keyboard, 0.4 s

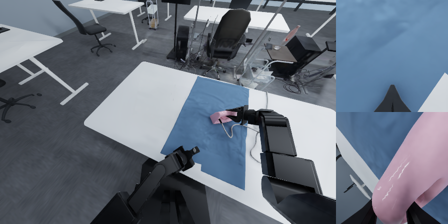R 365 510 292, -56 64 53, 9 68 -73, 34. L 118 577 66, 62 72 31, 45 0 -90, 0. Base. Camera 590, -1 86 51, 100 1 0

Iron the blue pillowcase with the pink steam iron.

R> d36 s25 i1 e2 j1 x34 L> d2 r2 l1
